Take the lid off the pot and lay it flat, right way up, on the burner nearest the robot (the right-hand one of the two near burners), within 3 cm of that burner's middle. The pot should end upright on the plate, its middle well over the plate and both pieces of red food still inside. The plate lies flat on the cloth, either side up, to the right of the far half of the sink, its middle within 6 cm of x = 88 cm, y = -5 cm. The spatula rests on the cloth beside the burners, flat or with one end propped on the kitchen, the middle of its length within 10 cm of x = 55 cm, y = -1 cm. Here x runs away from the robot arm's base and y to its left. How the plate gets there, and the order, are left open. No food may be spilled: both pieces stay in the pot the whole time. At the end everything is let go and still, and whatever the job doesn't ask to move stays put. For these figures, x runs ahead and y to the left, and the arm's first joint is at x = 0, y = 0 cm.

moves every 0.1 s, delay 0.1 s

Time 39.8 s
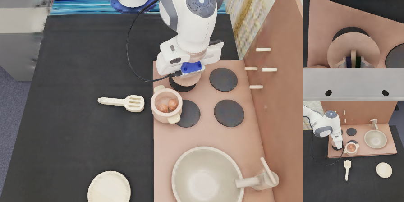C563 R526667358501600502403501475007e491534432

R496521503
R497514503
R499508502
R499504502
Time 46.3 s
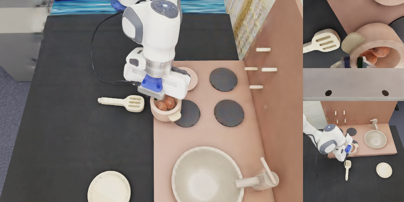C563 R498666334490594466409505542013e492539426

R500505494
R500505494
R500505495
R500505496
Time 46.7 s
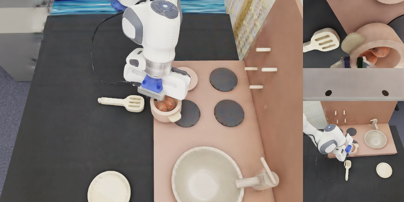C563 R498666333490593466409505542013e493539426

R500505497
R500505498
R500505499
R500505499
R500496499
R500488499
R496479493
R491469486
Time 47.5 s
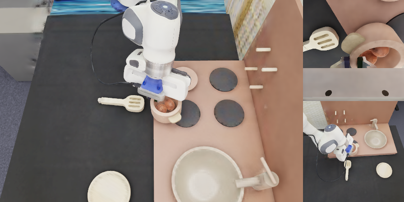C563 R498665332490593465409506542013e492539426

R481466473500501501490
R474466464
R467471455501501502490
R464478450502501502490
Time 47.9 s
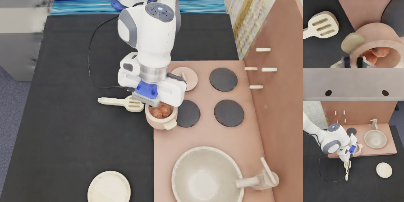C563 R492659323488593464410505544013e489540424

R463487445502501502490
R464494442502501502490
R465499440502501502490
R466500438502502502490
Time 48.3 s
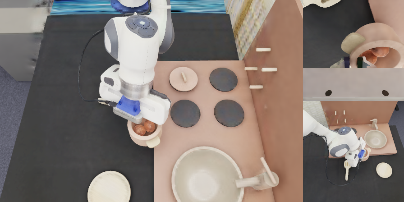C563 R479658308484593465412503547013e484545418

R466499437502502502490
R466497435502502502490
R466496435
R465496434502501501490
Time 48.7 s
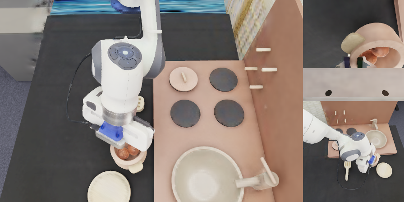C563 R468660292480592467414499551013e480556409

R467498438
R469499440
R474503448
R478505454
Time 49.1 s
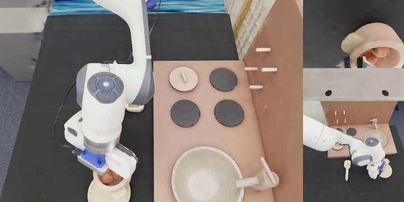C563 R459662279478592469415498552013e476568402

R486508466
R493509476
R498506484
R500502489
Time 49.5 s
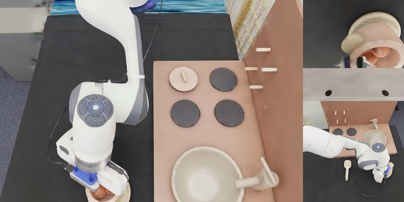C563 R454670271478592468415497552013e473582397

R500497491
R499493492
R499493494
R499494496
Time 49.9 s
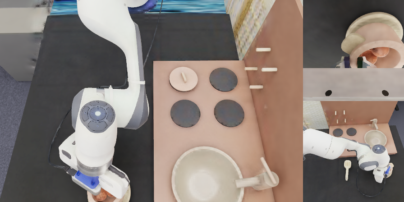C563 R455672270478592468414498552014e473586396

R499496497
R499497497
R499498498
R499500498
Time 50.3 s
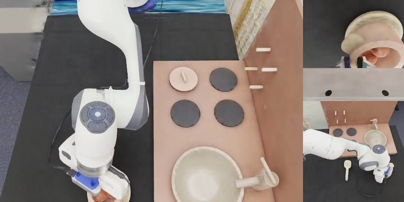C563 R455672269478592467414498552013e473586396

R499501500502498498490
R500503501501497497490
R500502502502497497490
R500502502502497498490
R500502502502497498490
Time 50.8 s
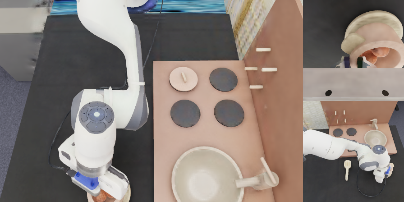C563 R454672269479592467414499552013e473587396

R500502501502497498490
R500502501502497498490
R500502501502497498490
R500502502502498498490
R500502502502498498490
R500500502502498498516
R500498502502498498516
R500488501501498498513
R500475500501498498500
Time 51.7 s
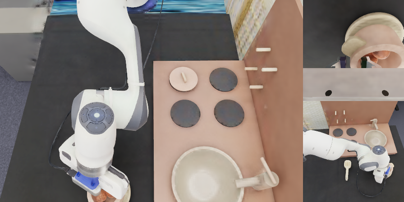C563 R454674270479592468414498552028e473587396

R500457505
R500442511501498498500
R500437533502498498532
R501438555503498498532
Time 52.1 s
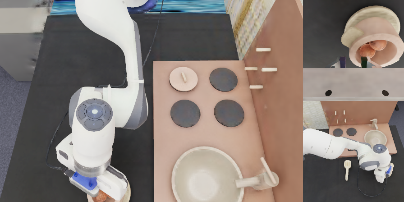C563 R454665269479591466414500552041e473580398

R502447570504498498518
R503455579504497499500
R503470563504497500500
R503483543504497500500
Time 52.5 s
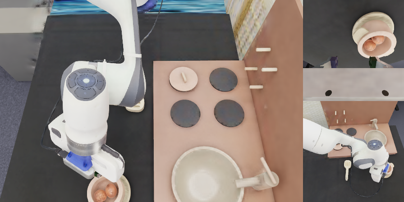C563 R454654281481592466415501552059e473564404

R502489528503497501500
R501491518502497501500
R500490514501497501500
R500488512501497502500
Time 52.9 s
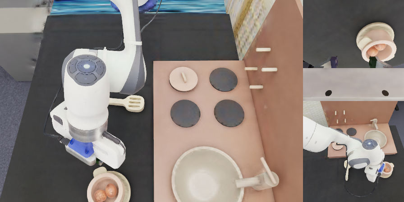C563 R455655286481593468414501552059e474559407

R500486511501497502500
R500486511501497502500
R500487510
R500490509
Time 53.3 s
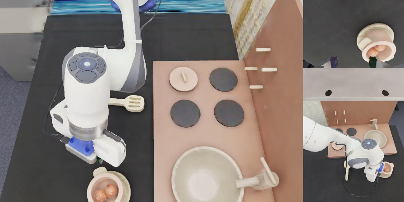C563 R455653287481593468414500550059e474557408

R500494506
R500499503
R500502500
R500503498
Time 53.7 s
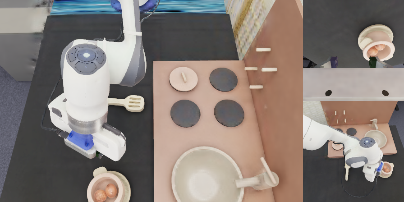C563 R455651289481593468413499549059e474554410

R499503497
R499502497
R499502497
R499502497
R500502497
R500502497
R500502497
R500501497
R500501496
R500500496
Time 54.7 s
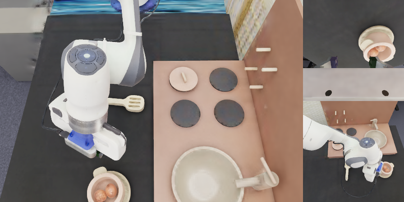C563 R455651289481593468413499549059e474554409

R500500496
R500500497
hold
hold
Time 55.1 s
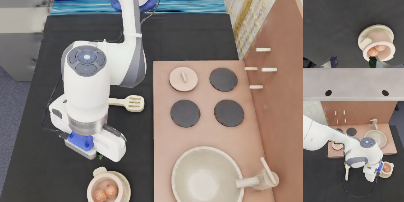C563 R455652288481593468413499549059e474555409

hold
hold
hold
hold
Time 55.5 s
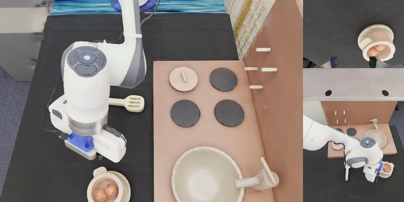C563 R455652288481593468413499549059e474555409

hold
hold
hold
hold
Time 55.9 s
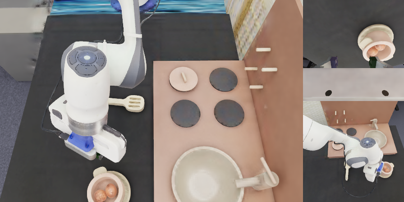C563 R455652288481593468413499549059e474555409

hold
hold
hold
hold
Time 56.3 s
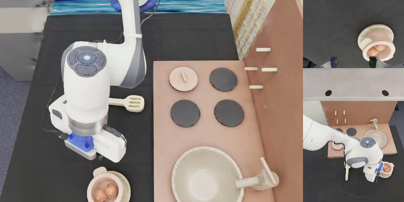C563 R455652288481593468413499549059e474555409

hold
hold
hold
hold
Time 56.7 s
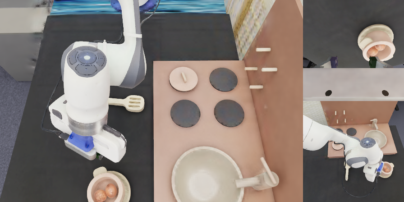C563 R455652288481593468413499549059e474555409

done
